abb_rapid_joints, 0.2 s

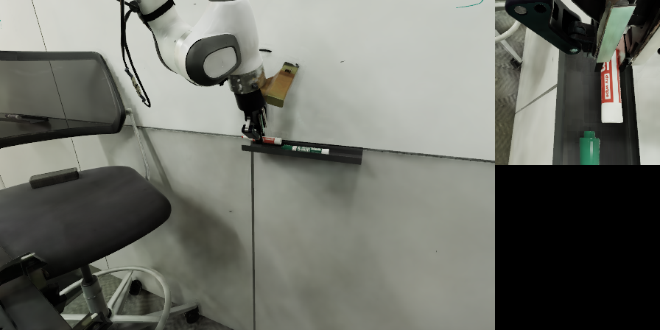R joints -4 28 4 -114 20 170 -122, 719 -16 122, 46 9 -88, 86 19 47, 18. Camera 157 -378 302, 75 55 -36, 58 -81 -2
MoveAbsJ [-4.4,28.5,4.0,-114.1,19.7,170.2,-122.3], vmax, fine, tool0;
g_MoveTo 17.9;

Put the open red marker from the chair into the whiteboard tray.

MoveAbsJ [-4.1,29.1,3.4,-113.5,19.8,170.1,-121.4], vmax, fine, tool0;
g_MoveTo 31.2;
